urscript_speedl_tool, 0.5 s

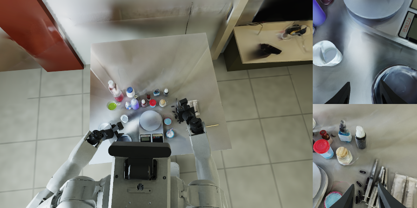R 151 1268 387, -30 66 69, 92 0 40, 31. L -215 1347 256, 54 78 30, 48 1 -88, 39. Camera 1426, 0 95 31, 100 0 0

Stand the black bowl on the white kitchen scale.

speedl(in_tool([0.000, 0.000, 0.000, 0.00, 0.00, 0.00]), a=5) # right
rq_move(166) # right
speedl(in_tool([-0.046, 0.001, -0.026, 0.00, 0.00, 0.00]), a=5) # left
rq_move(142) # left
